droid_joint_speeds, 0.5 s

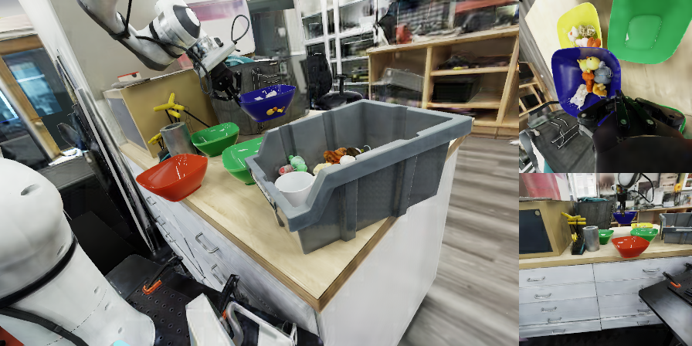R joints 3 14 10 -108 -27 132 -22, 665 83 200, 29 -26 -92, -69 61 -39, 3. Camera -20 -419 357, 72 52 -46, 47 -85 -22

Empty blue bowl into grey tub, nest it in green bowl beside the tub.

[0.00, -0.01, 0.00, 0.00, 0.02, -0.02, 0.04, 1.00]
